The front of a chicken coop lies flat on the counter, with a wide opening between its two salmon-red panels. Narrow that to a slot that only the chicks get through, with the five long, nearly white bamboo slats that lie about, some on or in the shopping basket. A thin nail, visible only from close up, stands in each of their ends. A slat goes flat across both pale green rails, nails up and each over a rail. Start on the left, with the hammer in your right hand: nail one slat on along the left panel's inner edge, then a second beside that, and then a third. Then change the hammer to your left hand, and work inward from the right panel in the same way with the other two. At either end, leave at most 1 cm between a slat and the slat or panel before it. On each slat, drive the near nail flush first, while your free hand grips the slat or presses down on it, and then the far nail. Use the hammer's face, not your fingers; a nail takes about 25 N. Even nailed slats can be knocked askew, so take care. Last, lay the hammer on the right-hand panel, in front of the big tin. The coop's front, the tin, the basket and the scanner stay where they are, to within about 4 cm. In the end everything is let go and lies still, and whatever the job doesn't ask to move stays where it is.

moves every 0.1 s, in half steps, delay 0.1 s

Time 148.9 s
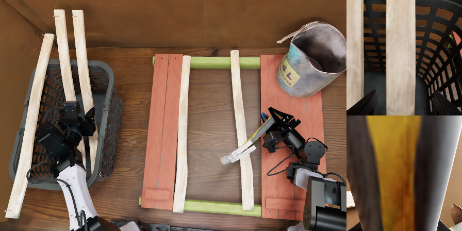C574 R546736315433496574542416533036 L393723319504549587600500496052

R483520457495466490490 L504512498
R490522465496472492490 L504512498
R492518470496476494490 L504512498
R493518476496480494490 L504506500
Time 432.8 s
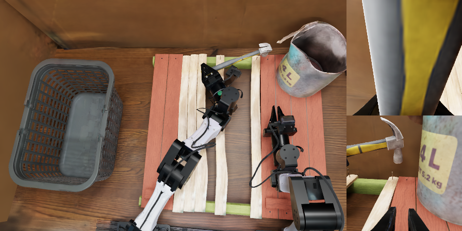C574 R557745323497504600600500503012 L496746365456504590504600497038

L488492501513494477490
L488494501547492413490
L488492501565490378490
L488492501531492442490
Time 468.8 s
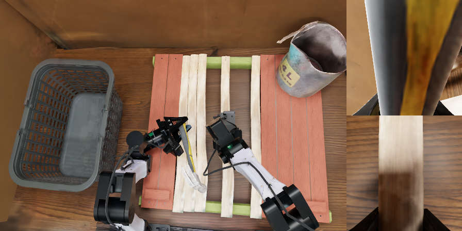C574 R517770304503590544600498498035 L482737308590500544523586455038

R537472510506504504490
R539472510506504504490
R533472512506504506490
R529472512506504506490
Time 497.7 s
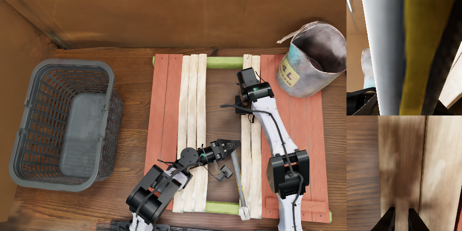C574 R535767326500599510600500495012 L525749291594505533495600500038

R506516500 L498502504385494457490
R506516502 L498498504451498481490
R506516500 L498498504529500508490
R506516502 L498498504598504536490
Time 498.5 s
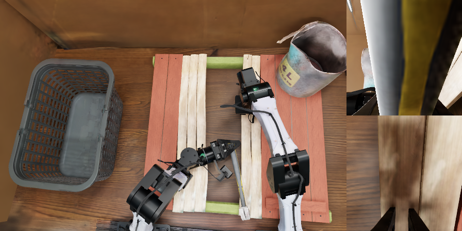C574 R535767326500599510600500495012 L525749291594504534495600500038

R506516502 L498504504385494457490
R506516500 L498502504449498481490
R506516502 L498500504527500510490
R506516502 L498498504598504536490
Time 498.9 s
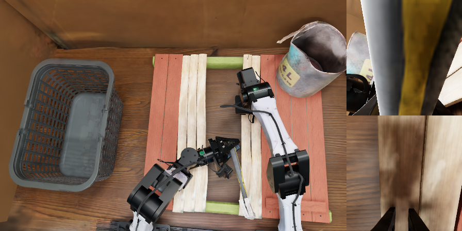C574 R535767326500599510600500495012 L525749291594505534506595469038

R506516502 L498500504635504550490
R506516502 L498500504563502522490
R506516500 L498500504481498491490
R506516500 L498502504426496472490
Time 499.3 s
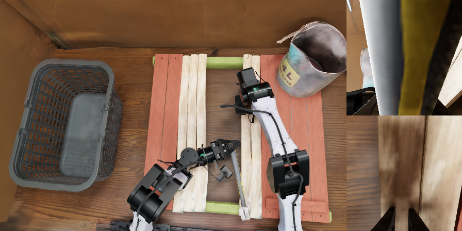C574 R535767326500599510600500495012 L525749291594504534495600500038

R506516500 L498502504385496459490
R506516500 L498498504451498481490
R506516500 L498498504529500510490
R506516500 L498498504598504536490
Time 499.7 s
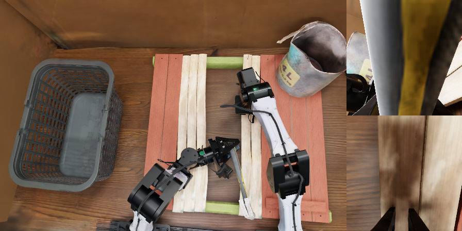C574 R535767326500599510600500495012 L525750291594505534506595469038

R506516500 L498498504635504550490
R506516502 L498500504563502522490
R506516500 L498500504479498491490
R506516500 L498502504473498490490
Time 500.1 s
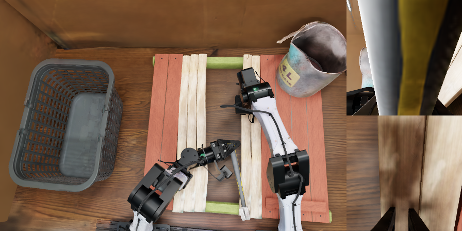C574 R535767326500599510600500495012 L525750291594505534495600499038

R506516500 L498500504475498491490
R506516500 L498498504488498495490
R506516500 L498498504
R506516500 L498498504
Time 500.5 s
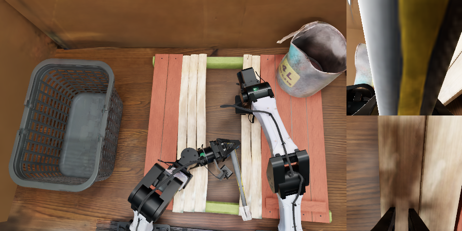C574 R535767326500599510600500495012 L525750291594505534499599489038

R506516500
R506516500
R506516502
R506516500
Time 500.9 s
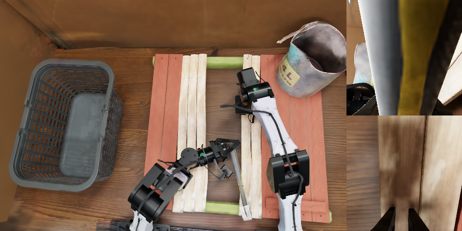C574 R535767326500599510600500495012 L525750291594505534499599488038

R506516500 L502500506490500501490
R506516500 L505502510476498503490
R506516500 L505498510447496489490
R506516500 L507470512430492470490
R506516500 L509454510491500484490
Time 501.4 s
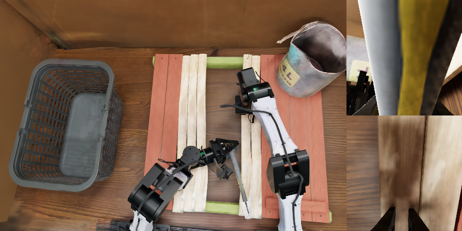C574 R535767326500599510600500495012 L524757291593514535499593464038

R506516502 L511452509557508511490
R506516500 L510456507616516533490
R506516502 L510456505649520547490
R506516500 L510456503573512518490
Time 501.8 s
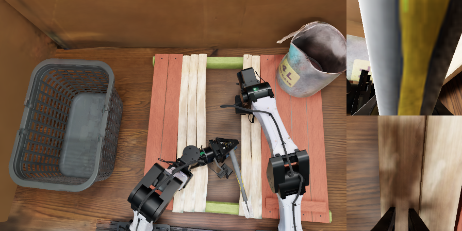C574 R535767326500599510600500495012 L525756291593514535489599490038

R506516502 L510458503493502488490
R504516502 L506484504438494474490
R506516502 L506484506395490458490
R506516500 L508484504457498479490
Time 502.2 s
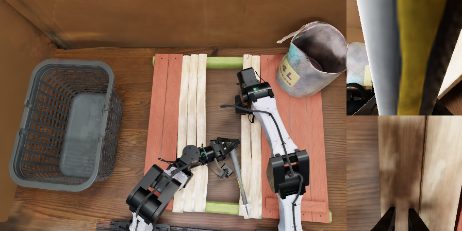C574 R535767326500599510600500495012 L525753292593511535498597475038

R504516502 L508482502533506508490
R506516502 L508484504600512534490
R506516502 L508484504639516548490
R506516502 L508484502567510520490
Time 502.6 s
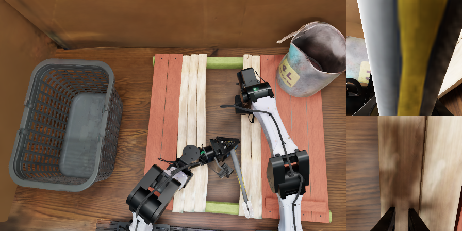C574 R535767326500599510600500495012 L525753292593511535490599495038

R504516502 L510484501485500491490
R506516500 L506492502434494474490
R506516502 L506490504393490458490
R506516502 L508490500453498481490
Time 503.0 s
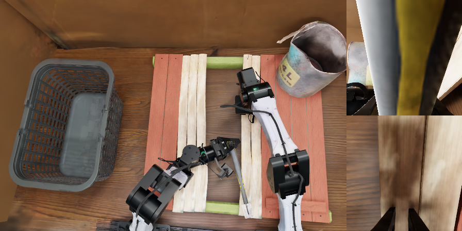C574 R535767326500599510600500495012 L525752292593511535498597476038

R504516500 L508490500531506508490
R504516502 L508488500600512536490
R506516502 L510490499637516550490
R506516502 L510490499565510522490
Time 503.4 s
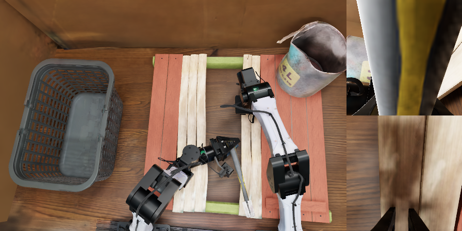C574 R535767326500599510600500495012 L525752292593511535490599496038

R506516500 L510490499483502491490
R506516500 L508494500432496472490
R506516500 L508494502391492456490
R506516500 L508494500453498481490
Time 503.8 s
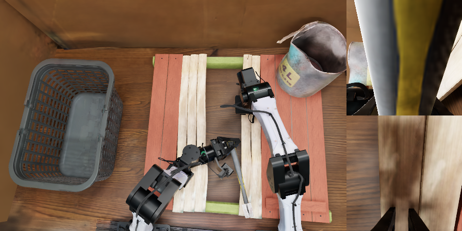C574 R535767326500599510600500495012 L525752293593510535499597476038

R506516502 L510494499529506510490
R506516500 L510492499598512536490
R506516502 L510492499635516550490
R506516500 L510492499563510522490
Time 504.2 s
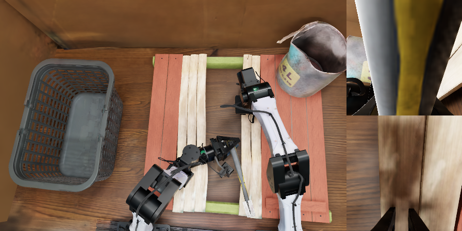C574 R535767326500599510600500495012 L525752293593510535491599496038

R506516500 L510494499483502491490
R506516500 L508496500475500489490
R506516500 L508496500479500491490
R506516500 L510492499490502495490
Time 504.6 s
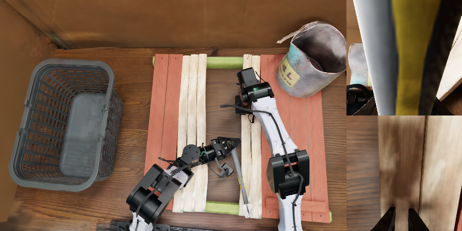C574 R535767326500599510600500495012 L525752293593510535493599490038

R506516500 L510492499
R506516500 L510492499
R506516500 L510492499
R506516500 L508492500
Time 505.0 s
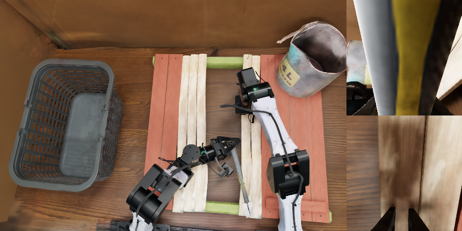C574 R535767326500599510600500495012 L526752293593511535494599487038

R506516500 L508492500
R506516500 L506494500
R504516500 L504496498
R506516500
